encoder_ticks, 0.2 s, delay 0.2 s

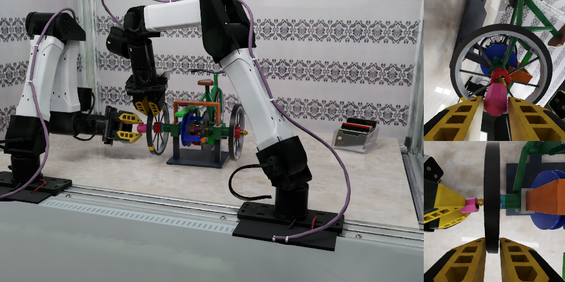R joints 67 122 116 -73 19 61, 228 92 146, 36 3 -93, 8 -100 -1, 12. L joints 2 115 21 83 84 -102, 267 149 88, 14 -99 -4, 41 2 91, 24. Camera -865 -412 398, 92 29 -27, 30 -95 1
2811,3442,3372,1216,2259,2741,12,2071,3359,2282,2990,3005,889,24

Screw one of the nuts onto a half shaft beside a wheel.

2811,3449,3371,1216,2248,2740,0,2071,3359,2290,2998,3006,888,21
